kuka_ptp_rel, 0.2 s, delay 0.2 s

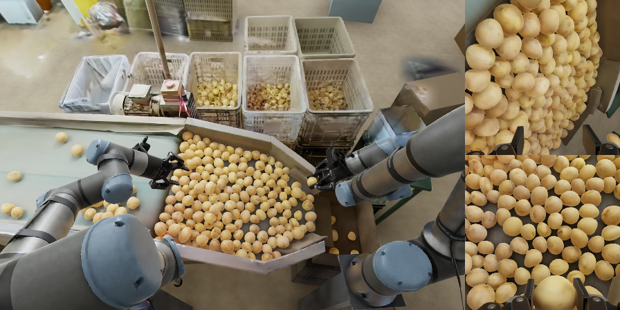R joints -78 -108 -148 0 130 -63, 357 -275 16, 5 66 -75, 98 -16 -8, 42. L joints -67 -76 -143 -59 52 -10, 365 214 116, 14 -62 -78, 53 -62 58, 62. Camera -123 36 950, 56 -1 -83, -6 -100 -3

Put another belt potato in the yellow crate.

R: PTP_REL {A1 -5.40, A2 -1.93, A3 3.44, A4 -5.97, A5 -5.71, A6 -6.16}
R: GRIP(2.0)
L: PTP_REL {A1 3.88, A2 0.59, A3 1.40, A4 0.01, A5 5.87, A6 -10.66}
L: GRIP(58.7)
